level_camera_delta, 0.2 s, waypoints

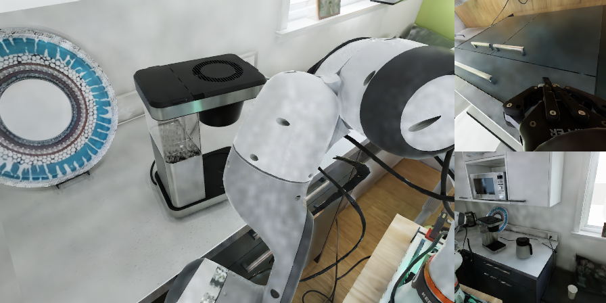R -41 731 346, 11 71 69, -80 48 -37, 1. Camera 810, 0 64 76, 100 0 0

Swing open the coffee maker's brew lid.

R548445488482511506499
